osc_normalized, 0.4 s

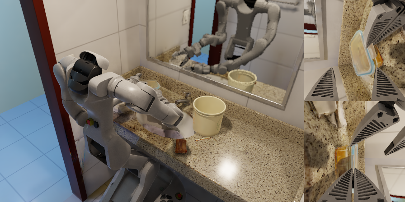R 621 220 68, 50 85 -15, 8 13 99, 1. L 586 290 119, 79 40 -46, -42 -21 -89, 119. Camera -623 -839 1087, 63 53 -56, 64 -77 0

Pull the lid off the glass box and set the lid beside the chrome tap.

[-0.003, 0.002, 0.050, 0.000, 0.000, 0.000, 1.00, 0.001, 0.002, -0.001, 0.000, 0.000, 0.000, -0.99]
